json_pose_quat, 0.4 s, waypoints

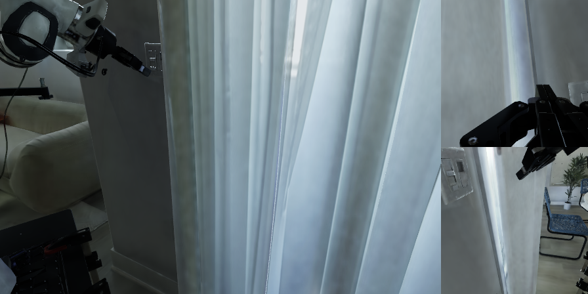R 469 208 407, 79 7 -61, -3 100 7, 0. Camera 186 -576 510, 52 76 -39, 82 -57 -2
{"arm": {"position": [0.469, 0.208, 0.407], "rotation": [0.439, 0.004, 0.898, 0.038], "gripper": 0.000}}

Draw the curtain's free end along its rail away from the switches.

{"arm": {"position": [0.471, 0.126, 0.413], "rotation": [0.428, 0.100, 0.898, -0.034]}}
